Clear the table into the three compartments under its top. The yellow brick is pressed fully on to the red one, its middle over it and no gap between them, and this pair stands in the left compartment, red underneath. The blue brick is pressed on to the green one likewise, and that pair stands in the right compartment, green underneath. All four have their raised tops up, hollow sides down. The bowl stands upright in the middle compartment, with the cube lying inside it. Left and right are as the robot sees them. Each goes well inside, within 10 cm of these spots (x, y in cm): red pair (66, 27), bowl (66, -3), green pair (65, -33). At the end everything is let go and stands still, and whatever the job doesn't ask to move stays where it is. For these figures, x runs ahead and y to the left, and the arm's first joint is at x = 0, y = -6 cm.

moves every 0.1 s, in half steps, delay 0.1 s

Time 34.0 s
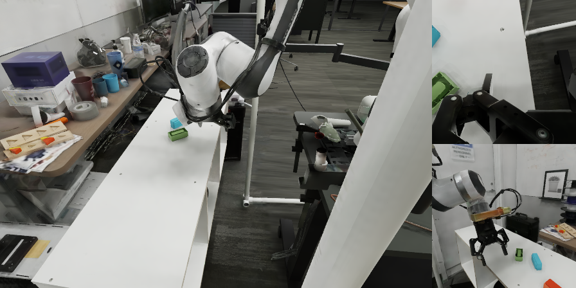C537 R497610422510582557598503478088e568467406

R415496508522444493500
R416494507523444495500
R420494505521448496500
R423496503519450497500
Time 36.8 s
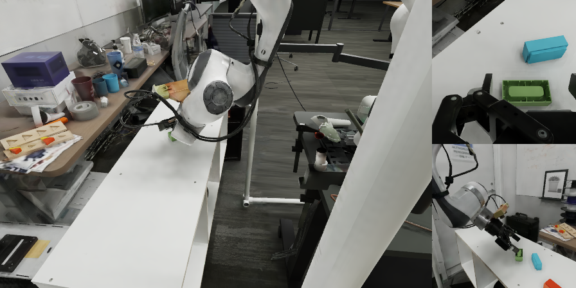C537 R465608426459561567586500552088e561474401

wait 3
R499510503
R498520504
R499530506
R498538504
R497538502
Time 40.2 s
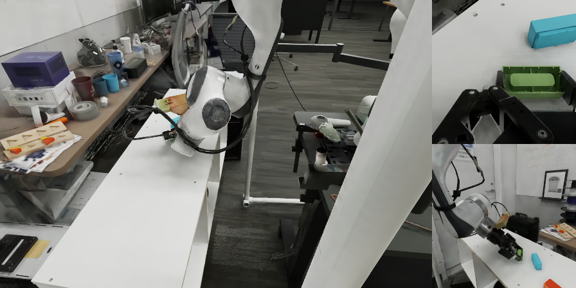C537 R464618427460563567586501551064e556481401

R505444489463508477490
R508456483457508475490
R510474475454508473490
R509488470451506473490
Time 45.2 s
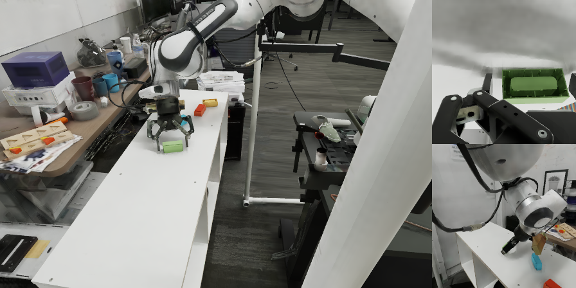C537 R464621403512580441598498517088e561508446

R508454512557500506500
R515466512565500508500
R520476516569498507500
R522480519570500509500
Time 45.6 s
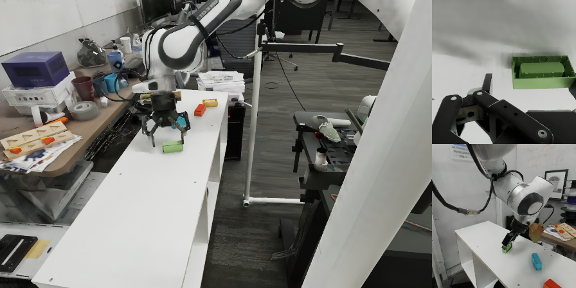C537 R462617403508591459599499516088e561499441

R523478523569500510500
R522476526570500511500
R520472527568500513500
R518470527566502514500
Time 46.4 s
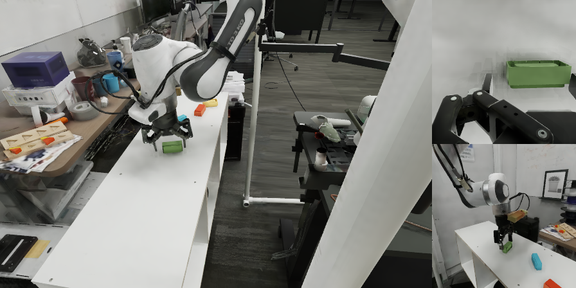C537 R463619404500598519599497517088e556485414

R513466523562502514500
R512464526562502514500
R509462525563502516500
R507462524563502516500
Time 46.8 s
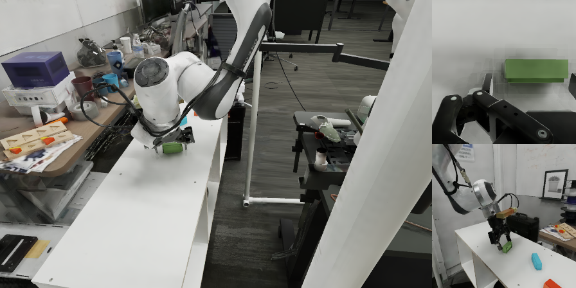C537 R464619404494589546598497518088e555484401

R503468522560502515500
R498478518556502516500
R490490518548502514500
R486496519538502513500
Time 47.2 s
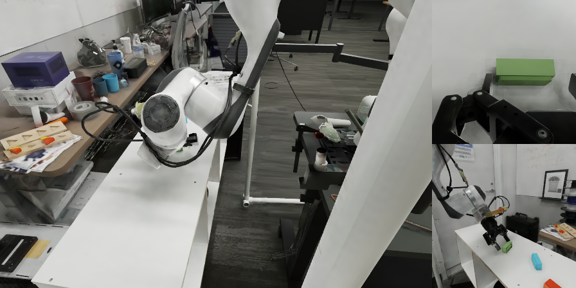C537 R466617405490572568598497518088e554486390

R483496518527502511500
R482494519521502510500
R484490520518504510500
R485488517515504509500
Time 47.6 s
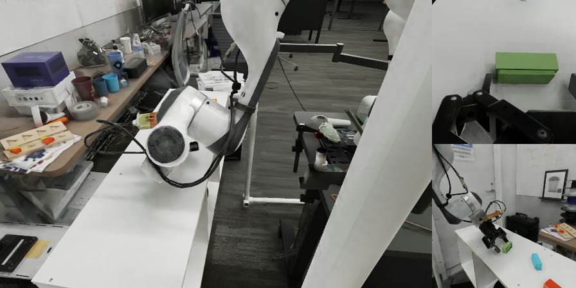C537 R466620405488564576598497518088e552491384

R487490513515502509500
R486486512513502508500
R488484510510502508500
R489484509507502507500
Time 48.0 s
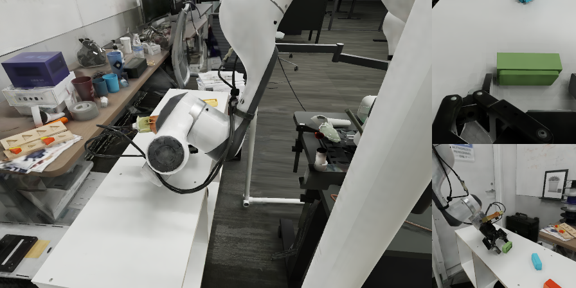C537 R466621406488560579598498517088e551494383

R491484511507502507500
R491484511506502506500
R491484511506502506500
R492484510506500506500
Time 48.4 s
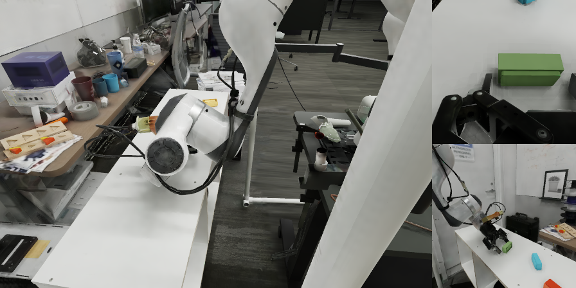C537 R465621406487559579599498517088e551494382

R494488506505500504500
R499490503
R502494499
hold
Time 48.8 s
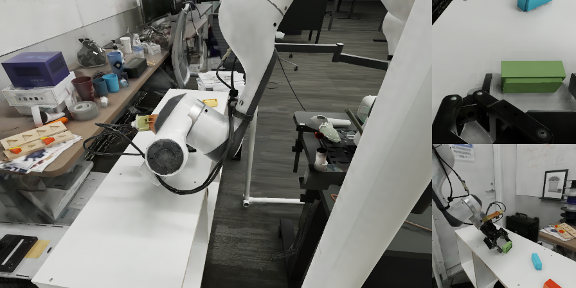C537 R464619407486557581599500517088e551495382

hold
hold
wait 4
R501498502500500500460
R501498502500500500460
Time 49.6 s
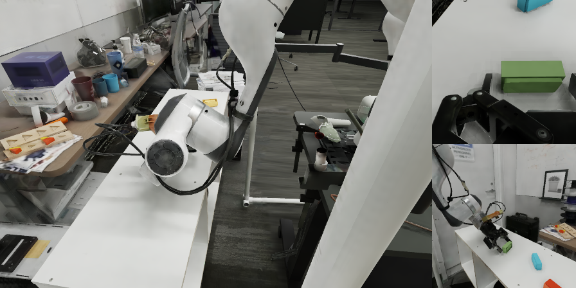C537 R464619407486557581599500517087e551495382

R501498502500500500460
R500498500500500500460
R502498499500500500460
R502498499500500500460
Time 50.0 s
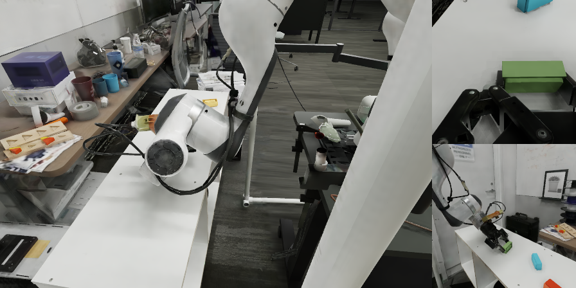C537 R464619407486557581599500517064e551494382

R502482499494498499460
R502464499492496498490
R502444499483490497490
R507430500477486494490
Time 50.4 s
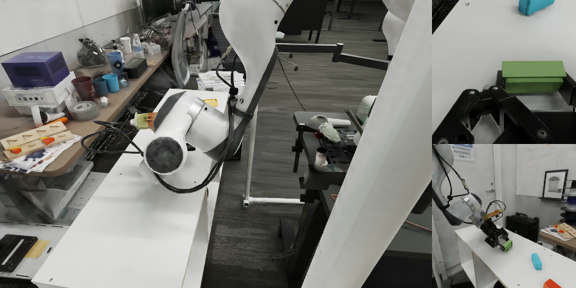C537 R463617407485557581599501517064e552492383

R516440502466480489490
R527452504460476486490
R538476504453472483490
R547492502449470481490
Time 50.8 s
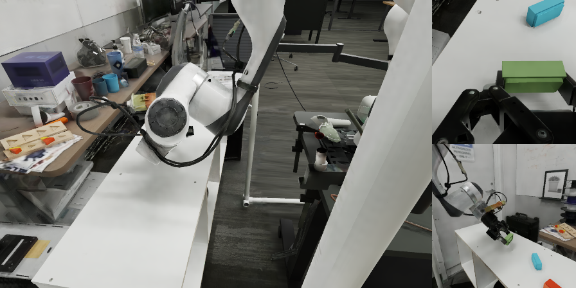C537 R462608408480567572597501525064e557482388

R549502499448468479490
R550504496447468478490
R549504491447468475490
R546500489450468475490
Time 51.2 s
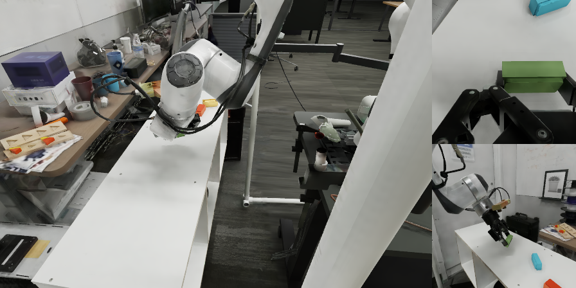C537 R467608410478583552592499539064e563473399

R539498486453470476490
R533498485454472478490
R529496486457472478490
R524496486458472480490
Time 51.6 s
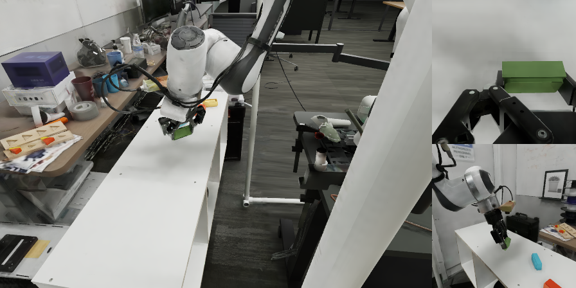C537 R472609411485594532586497551064e567470409

R524496489459472481490
R522496490458474480490
R522498490459472477490
R523500492458472473490
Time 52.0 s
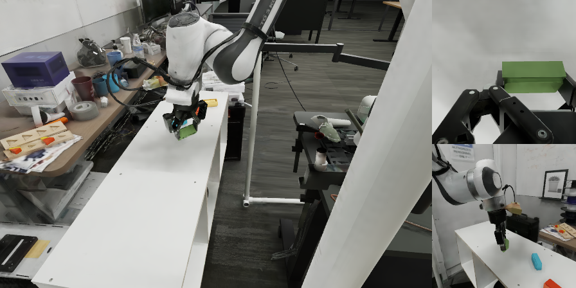C537 R476609411493599514578497562064e569469419

R521504491459470470490
R513506491457470468490
R506506491456470467490
R502506489455470465490
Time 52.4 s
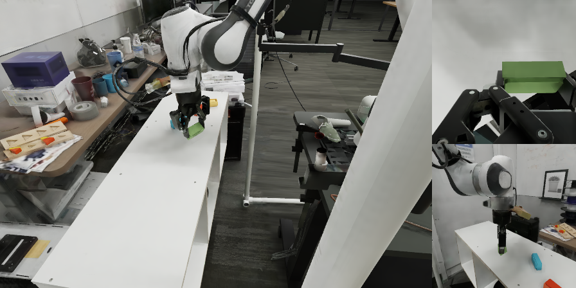C537 R483608412509600499568495573064e571471427

R500506488455470465490
R500506488456470462490
R497512488457474464490
R493520486460476464490
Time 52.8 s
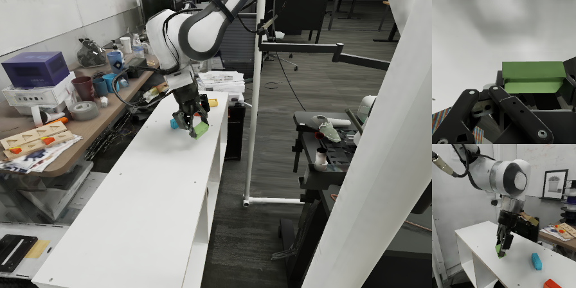C537 R488609414531594488555493583064e567479433

R486530483464482471490
R482538481468484478490
R477532479475490488490
R476528482480494492490e472576512
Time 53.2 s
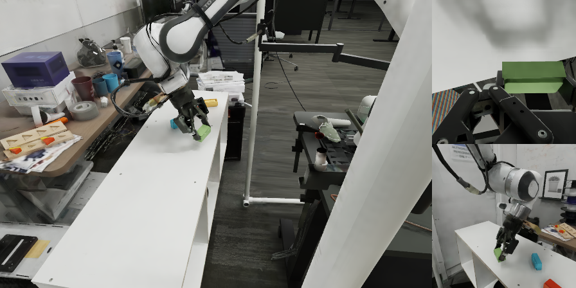C537 R490612414547587482546494589064e561491435

R478524488484496494490e476568511
R478520493487496494490
R480522494488496496490
R481518496489496498490
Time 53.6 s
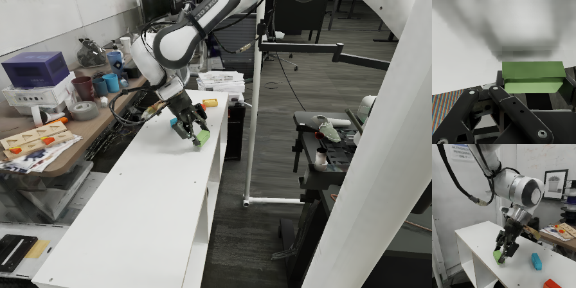C537 R490616412551584479544496590064e558498436

R481516496490496499490
R481516496490496499490e492546513
R481516496491496501490e494544516
R482516495489498502490
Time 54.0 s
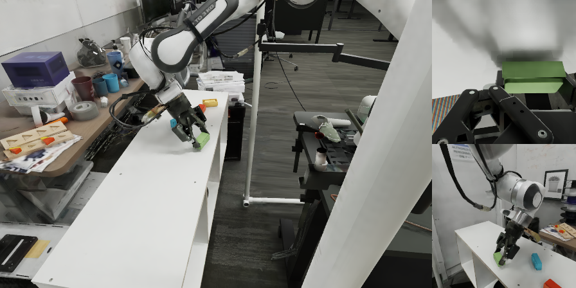C537 R489618412553583479543496590064e557501436

R483512497489500502490
R487506499491502501490
R486502500491502501490
R487500499491502501490
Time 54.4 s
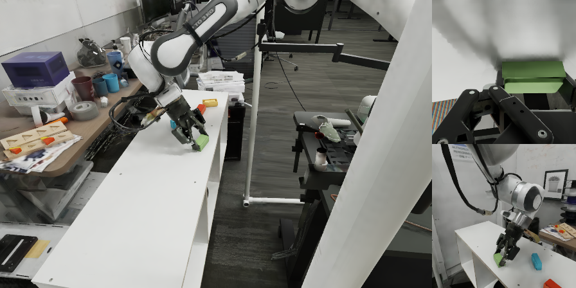C537 R489620412553582479542496591064e556504437

R486500497491502501490
R489502498492502503490
R493502500494500502490
R497502499
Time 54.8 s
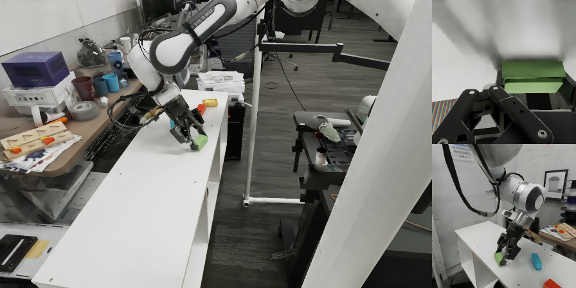C537 R488620412552582477543499590064e556505437

hold
hold
hold
hold
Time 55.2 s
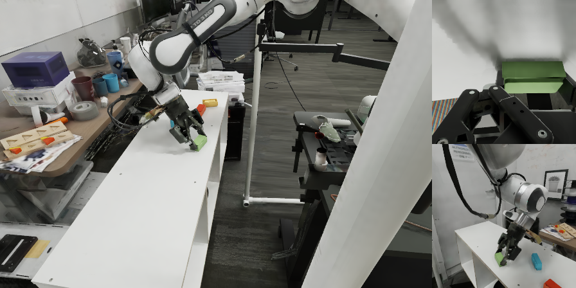C537 R487620412552582475543500590064e556507438

hold
hold
R500500500502500499524
R500500500502500499524
R500500500502500499524
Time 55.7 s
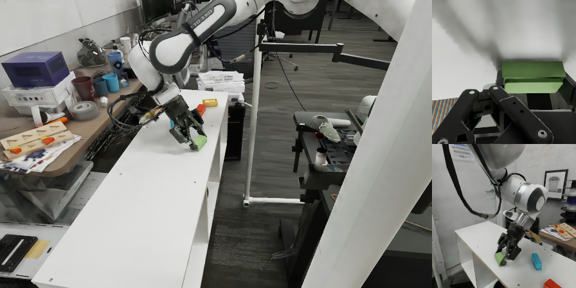C537 R487620412552582475542501591067e556507438

R500500500502500499518
R499484503503502501508
R501470504e513486516
R492452520504508507500e523472523
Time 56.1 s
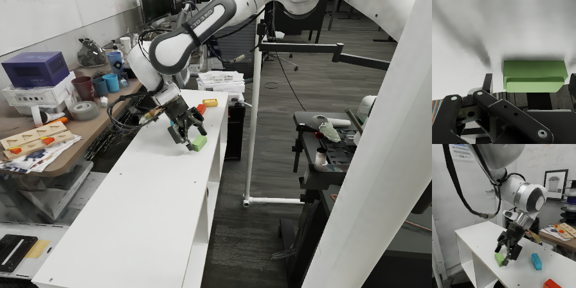C537 R487620411552582475542500591088e557506438

R483438533507516510500
R473444554509522513500
R469456569511526517500
R464470572513528520500
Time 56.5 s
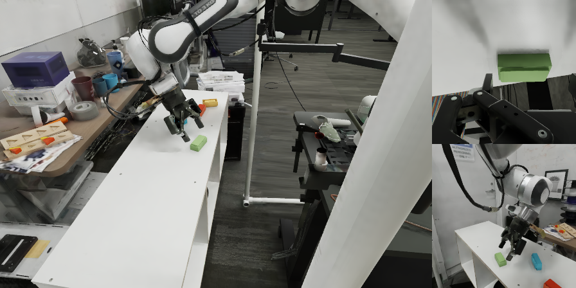C537 R483613416547584475547500589088e559504440

R457482569514528522500
R458488566514528522500
R458492564516528521500
R464492558515526519500
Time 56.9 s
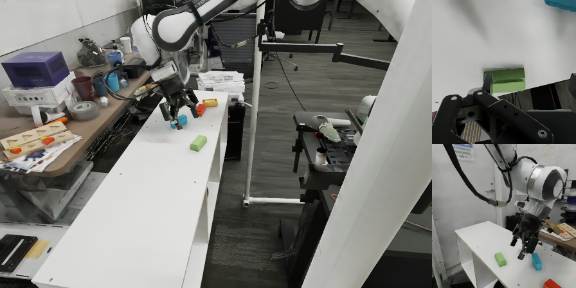C537 R477610427536590475557500582088e562501444

R469492551515524516500
R475494545513520513500
R478494543512518511500
R479496540512516511500
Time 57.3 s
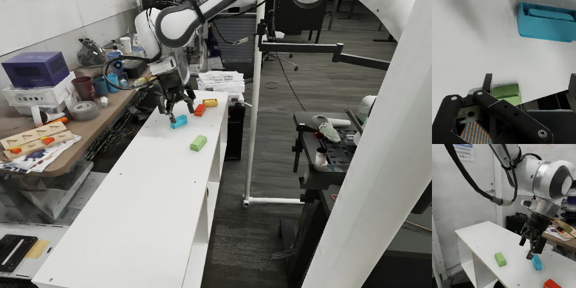C537 R472610434528593476564500577088e563500445

R478496539512516511500
R479496538511516509500
R482496534508514509500
R486496526507512507500
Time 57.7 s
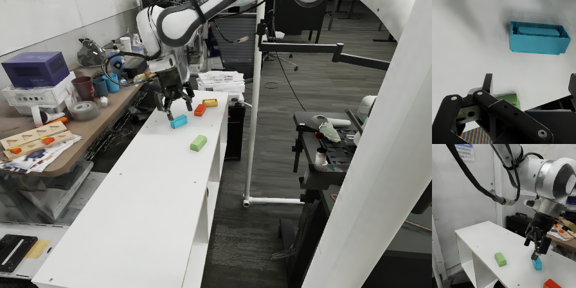C537 R469609438524595478568500574088e564500446

R488496525507510507500
R487496523507510507500
R490498521507510507500
R488498522507510507500
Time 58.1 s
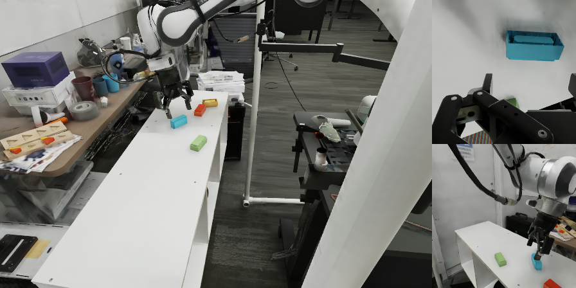C537 R468609440522595479569500572088e564500446

R488498522506510506500
R489498524506510506500
R487498523506510506500
R489498519506510506500
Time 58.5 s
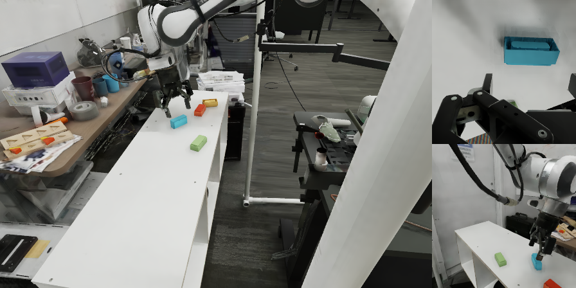C537 R467609442521596479570500571088e564500446

R490500514506508506500
R491500511506508506500
R492500510505506504500
R494500509505506504500
